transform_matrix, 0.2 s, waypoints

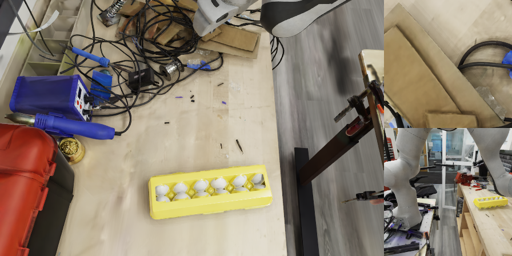R 611 -252 153, 8 -34 -94, 78 60 -16, 78. Camera 666 364 711, 2 -45 -89, -100 -6 1
matrix: -0.620 0.781 0.077 0.611 0.718 0.604 -0.345 -0.252 -0.316 -0.159 -0.935 0.153; gripper: 0.078

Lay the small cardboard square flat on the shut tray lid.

matrix: -0.643 0.761 0.086 0.624 0.680 0.619 -0.392 -0.267 -0.352 -0.193 -0.916 0.153
